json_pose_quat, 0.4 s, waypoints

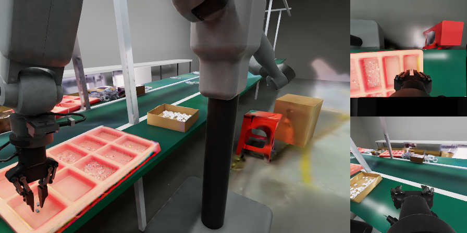R 297 -453 160, 76 30 -58, 36 -93 -1, 89. L 211 653 24, 7 15 -99, 0 99 15, 18. Camera -252 745 379, 51 -78 -36, -84 -55 -1
{"right": {"position": [0.297, -0.453, 0.160], "rotation": [0.088, -0.874, -0.161, -0.450], "gripper": 0.089}, "left": {"position": [0.211, 0.653, 0.024], "rotation": [0.037, 0.001, 0.996, 0.076], "gripper": 0.018}}

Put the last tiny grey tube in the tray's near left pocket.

{"left": {"position": [0.211, 0.633, 0.058], "rotation": [0.037, 0.002, 0.996, 0.076], "gripper": 0.019}}
